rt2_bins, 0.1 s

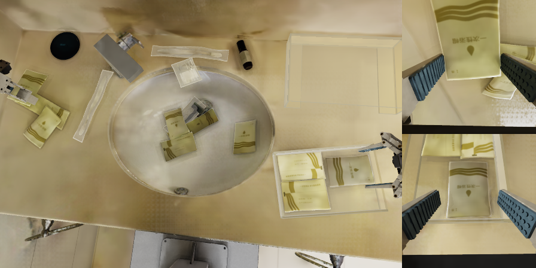R 393 -423 30, -10 60 -80, 99 17 0, 75. L 508 442 42, 0 -1 -100, -31 -95 1, 68. Camera 280 -126 743, 22 11 -97, 10 -99 -9

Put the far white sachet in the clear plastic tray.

0 126 141 138 130 124 130 0 119 115 134 136 121 111 62
